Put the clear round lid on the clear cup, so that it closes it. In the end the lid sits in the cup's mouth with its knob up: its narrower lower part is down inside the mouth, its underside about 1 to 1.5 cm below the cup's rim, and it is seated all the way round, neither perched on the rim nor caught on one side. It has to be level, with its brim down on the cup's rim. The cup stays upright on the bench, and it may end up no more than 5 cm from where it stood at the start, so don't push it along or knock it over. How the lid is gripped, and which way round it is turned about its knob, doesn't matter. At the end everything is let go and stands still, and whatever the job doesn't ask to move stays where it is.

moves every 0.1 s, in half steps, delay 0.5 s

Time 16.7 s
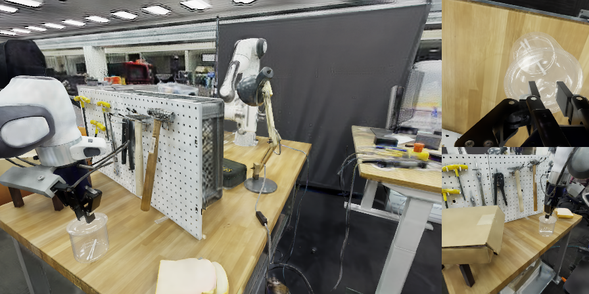C518 R414590372503599513405499532026e391434302

R493500488
R495500490
R496500491
R497500493
R499500494
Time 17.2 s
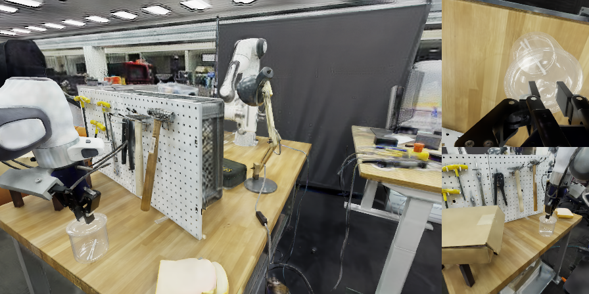C518 R414590371504599514405499531026e391434302

R498500496
hold
hold
hold
hold
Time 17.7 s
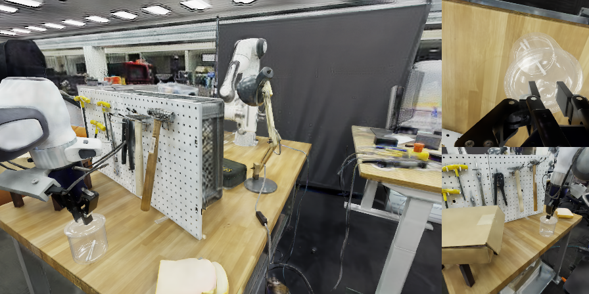C518 R413590370504599514405499532026e391434302

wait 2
R500500500500500500520
R500500500500500500520
R500500500500500500520
R502496504500500500513
R502480508
R501466506
R498444489501500498514
